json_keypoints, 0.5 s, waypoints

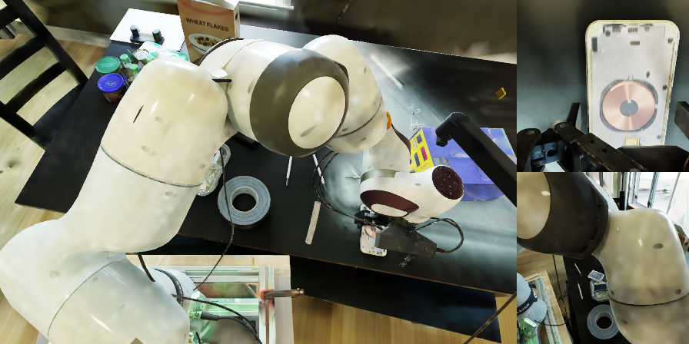R 201 -564 8, 0 0 -100, 17 98 -1, 89. Camera -10 -188 809, 44 -3 -90, 0 -100 4
{"arm": {"points": [201.2, -563.4, 128.0, 191.4, -617.4, 8.3, 210.4, -510.5, 7.8]}}

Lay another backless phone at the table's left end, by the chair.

{"arm": {"points": [256.4, -491.7, 220.4, 246.7, -545.6, 100.7, 265.1, -438.6, 100.2]}}
